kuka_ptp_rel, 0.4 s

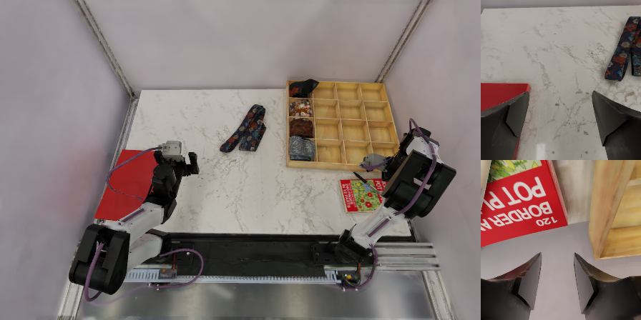R joints -36 104 70 -50 8 -113, 261 -556 55, 2 -16 -99, 97 -22 5, 44. L joints -14 62 11 40 -11 -2, 324 251 128, 98 -6 -19, -6 -100 2, 84. Camera -165 13 955, 49 3 -87, 1 -100 -3

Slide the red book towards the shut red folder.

R: PTP_REL {A1 0.19, A2 0.88, A3 -0.78, A4 1.42, A5 0.23, A6 -0.01}
R: GRIP(45.4)
